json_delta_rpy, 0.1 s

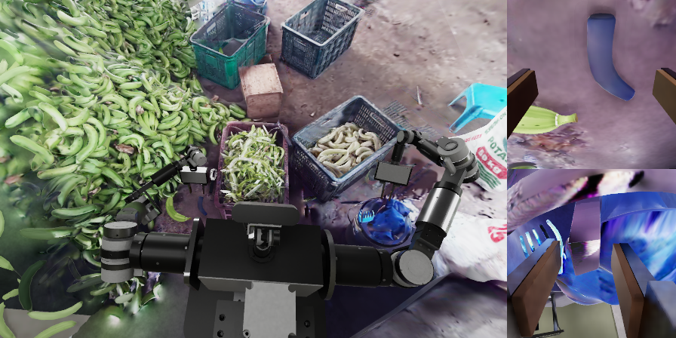R 394 -583 307, -67 5 -74, -29 -93 20, 28. L 458 355 98, -31 -1 -95, 0 -100 1, 66. Camera -198 18 1527, 50 2 -87, 6 -100 1

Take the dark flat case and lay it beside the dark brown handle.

{"right": {"position": {"x": -0.4, "y": 0.2, "z": -1.0}, "rotation": {"roll": -0.5, "pitch": 0.2, "yaw": 0.2}, "grip": 0.28}, "left": {"grip": 0.90}}
